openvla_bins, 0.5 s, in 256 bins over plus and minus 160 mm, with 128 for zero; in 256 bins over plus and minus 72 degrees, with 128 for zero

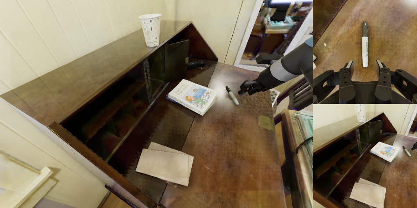R 415 -54 576, -7 35 93, 100 -1 8, 42. Camera 444, -7 -72 -69

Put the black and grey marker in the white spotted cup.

128 131 140 128 128 128 127
